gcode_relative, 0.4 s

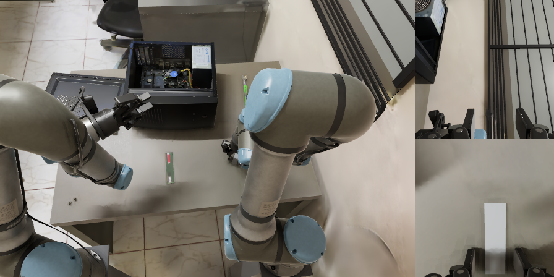R 379 -238 13, 0 1 -100, -49 -87 -1, 44. L 440 76 350, 50 -86 -1, 1 0 100, 46. Camera -110 4 1079, 48 -11 -87, -12 -99 6

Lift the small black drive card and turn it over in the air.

T1 G91 G1 X0.0 Y0.0 Z0.0 A0.0 B0.0 C0.0 S40.6
T2 G91 G1 X1.4 Y-0.4 Z-2.1 A0.4 B0.3 C0.0 S46.3
